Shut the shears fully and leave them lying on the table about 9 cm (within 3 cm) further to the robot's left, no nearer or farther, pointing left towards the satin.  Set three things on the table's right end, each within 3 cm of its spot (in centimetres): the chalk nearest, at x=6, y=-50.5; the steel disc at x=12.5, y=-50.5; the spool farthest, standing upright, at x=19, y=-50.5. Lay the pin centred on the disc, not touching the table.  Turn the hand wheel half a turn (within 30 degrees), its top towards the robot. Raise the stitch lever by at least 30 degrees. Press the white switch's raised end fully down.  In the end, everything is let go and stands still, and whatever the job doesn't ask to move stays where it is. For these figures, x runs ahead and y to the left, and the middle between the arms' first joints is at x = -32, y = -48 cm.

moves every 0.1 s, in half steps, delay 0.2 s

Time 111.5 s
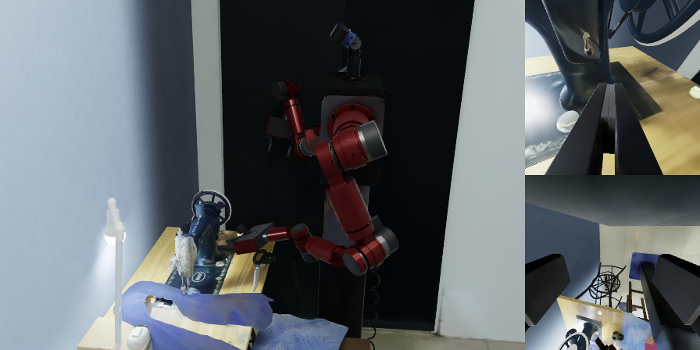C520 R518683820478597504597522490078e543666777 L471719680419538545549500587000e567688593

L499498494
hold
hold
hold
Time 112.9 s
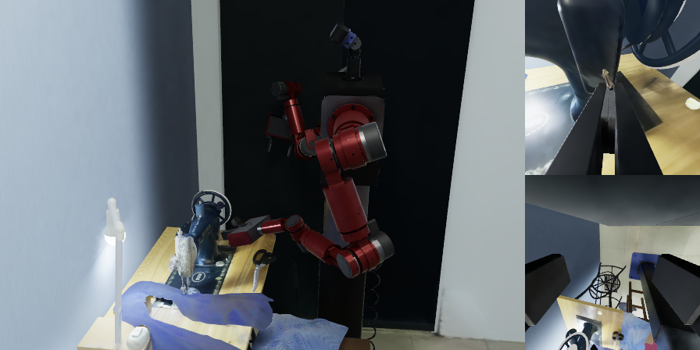C520 R518683820478597504597522490078e543666777 L467711679420538547550499586000e562688590

L500490500
L500492500
L500490500
L510488497
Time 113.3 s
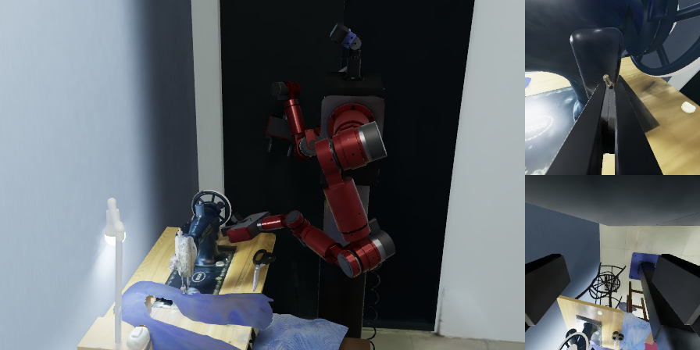C520 R518683820478597504597522490078e543666777 L467707679420538547550499586000e563688591

L519486493
L517490493e529498502
L517488493e531498504
L521486491
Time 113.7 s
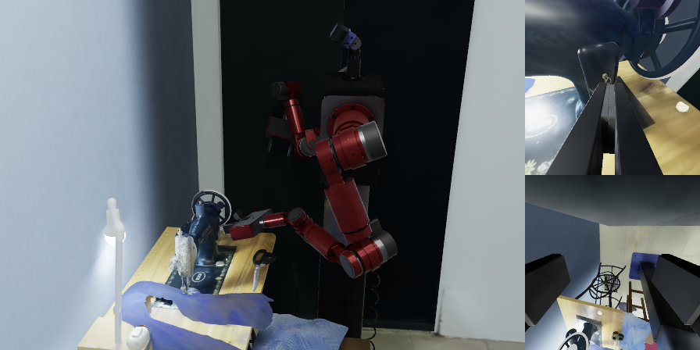C520 R518683820478597504597522490078e543666777 L469705678420538547550499586000e565688590

L519488493
L510496497
hold
hold
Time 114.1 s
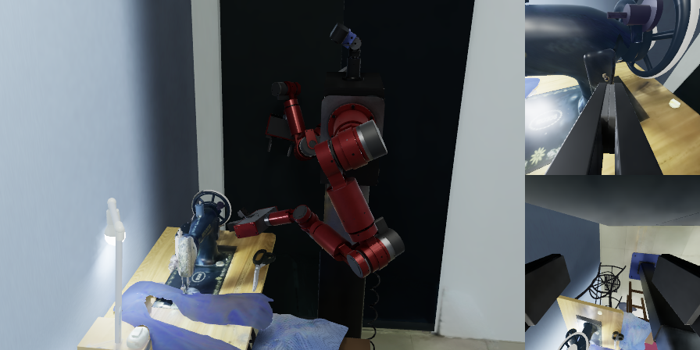C520 R518683820478597504597522490078e543666777 L473702677420538547550499586000e569687590

hold
L495510495498504498514
L491520491495508495512
L488522490493508495500
L488520490493508495500
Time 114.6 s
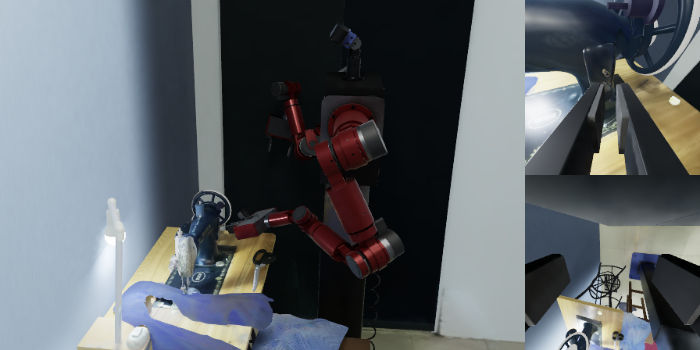C520 R518683820478597504597522490078e543666777 L473704676422540548552499585012e568687588

L488522490495508495500
L489518492495506497500e484496484
L489520492495506497512e482496486
L489520492495508495512
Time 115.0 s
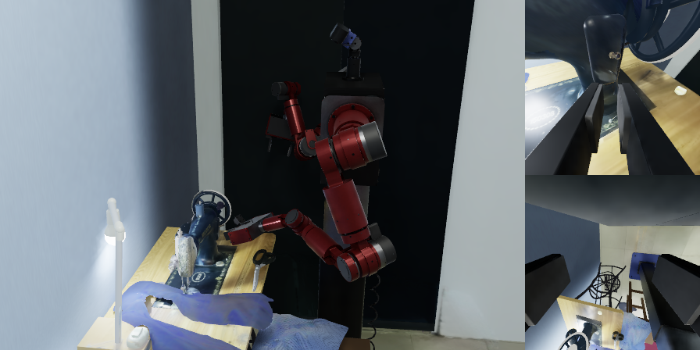C520 R518683820478597504597522490078e543666777 L471709674427545551557500582012e560686583

L488522490493508495500
L489518492495508497500
L491518491495506497500
L491516491495506497500
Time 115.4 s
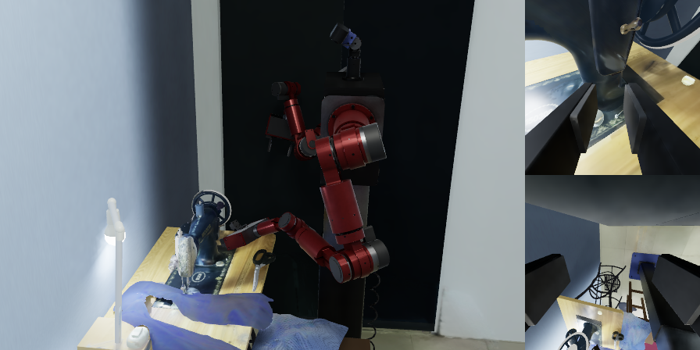C520 R518683820478597504597522490078e543666777 L469714673432550553562500579024e555685579

L493512493497506496500
L493512493497504496512e491496495
L493512495496504499512e494498499
L493510497498504498500
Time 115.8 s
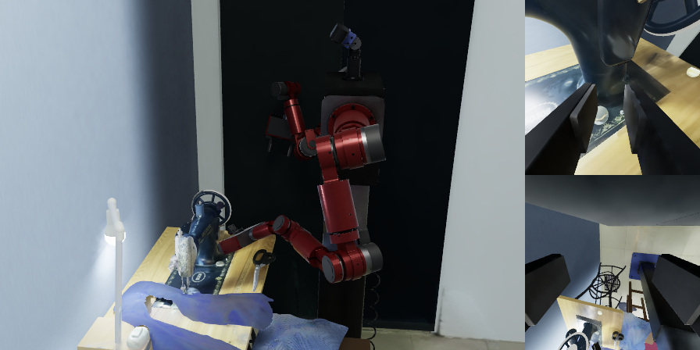C520 R518683820478597504597522490078e543666777 L467717671436553555565500576029e549683575

L493510495
L495508495498502498500
L495508497497502496500
L495506497498504498500
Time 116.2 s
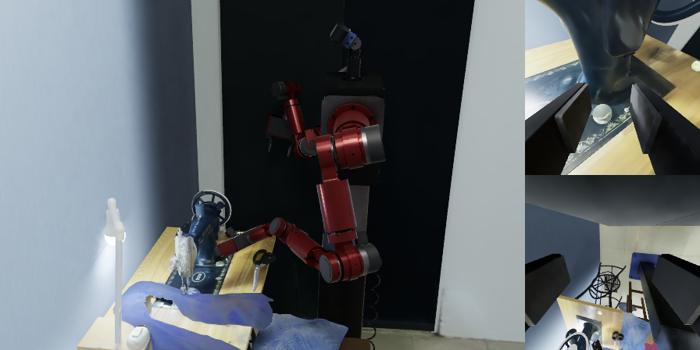C520 R518683820478597504597522490078e543666777 L466720670438555556567500574036e547682574

L495506497
L495506497498502498500
L497504496
L496504499e505502503
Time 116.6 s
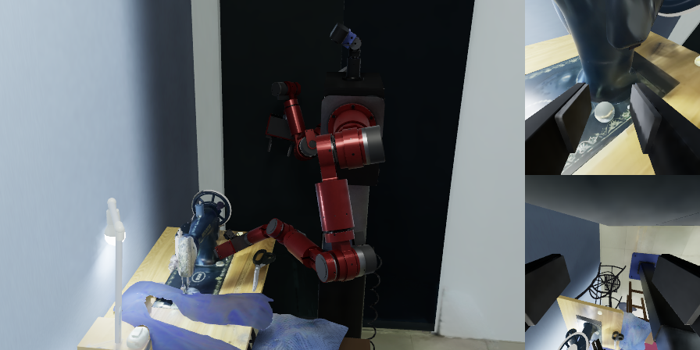C520 R518683820478597504597522490078e543666777 L466721670440557556568500573036e545681572

L498506498498502500500e505502505
L498504498
L498502498500502498500
L498502498
